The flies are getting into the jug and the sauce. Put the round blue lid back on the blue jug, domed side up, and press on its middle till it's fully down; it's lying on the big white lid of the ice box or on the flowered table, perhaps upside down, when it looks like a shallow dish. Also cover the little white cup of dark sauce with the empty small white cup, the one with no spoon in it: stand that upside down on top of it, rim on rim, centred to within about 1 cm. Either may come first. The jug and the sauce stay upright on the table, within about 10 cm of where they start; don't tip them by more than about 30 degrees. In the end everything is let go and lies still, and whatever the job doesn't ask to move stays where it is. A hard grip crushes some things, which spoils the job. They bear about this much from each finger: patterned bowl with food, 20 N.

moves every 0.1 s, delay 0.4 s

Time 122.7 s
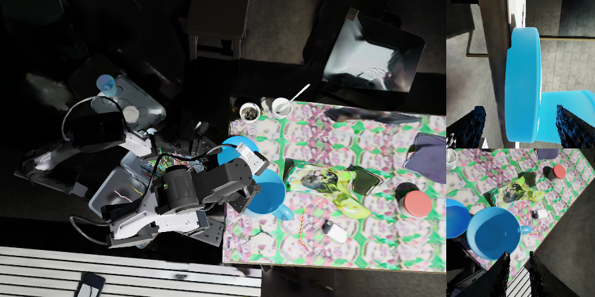C572 R520718293563575519564464432021 L498805339599507485507400501067

R511498505 L500498501
R509497504 L500498501
R506498502
R503499501 L500498501
L500498501
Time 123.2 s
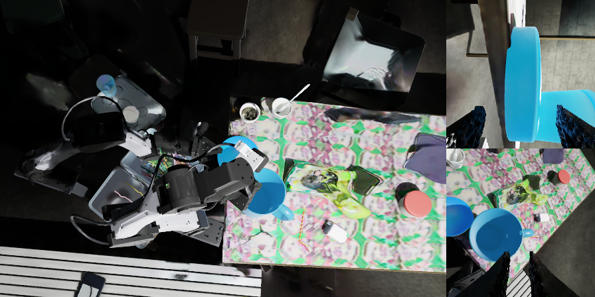C572 R521719294562576521567463435021 L498805339599507485507400500067

L500498501
R500502500 L500498501
hold
hold
hold
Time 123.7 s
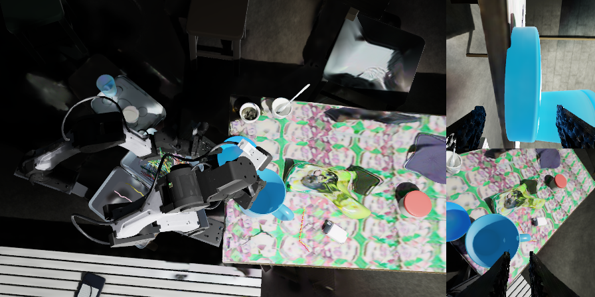C572 R523718295564574522566462435021 L498805339599507485507400500067

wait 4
L500498500500499500460
L500497500500499500460
L500496500500499500463
L500496500499499501482
L500493500499499501484
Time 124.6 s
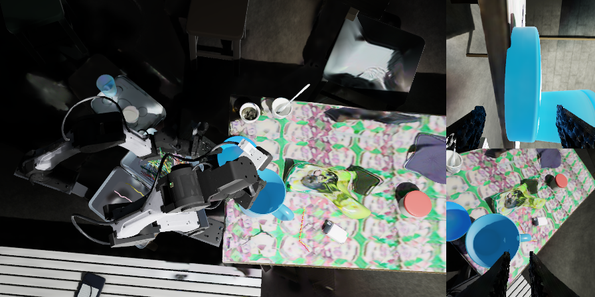C572 R523718295563574522566463435021 L498805339599507485507400500058

L500490501499499501484
L500486501499499501484
L500482500
L500480500
L500478500
L499480500
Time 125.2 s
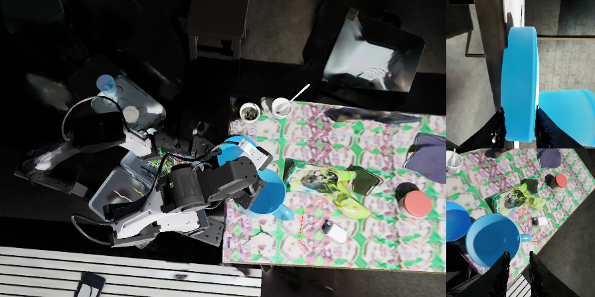C572 R523718295563574522566463435021 L498804339599507485507400500027

L499483500
L498486500
L498487500
L498486500
L498486500
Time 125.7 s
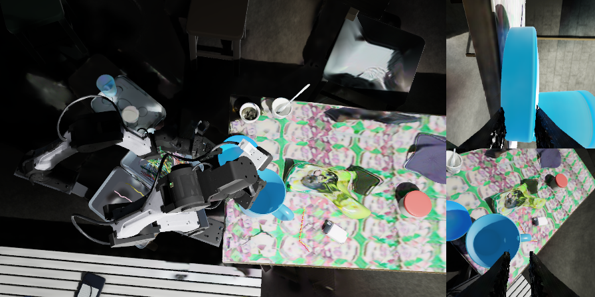C572 R523718295563574522566463435021 L499802339599508485508400500027

L499486500
L500490500
L499497500
L499503500
L499505500
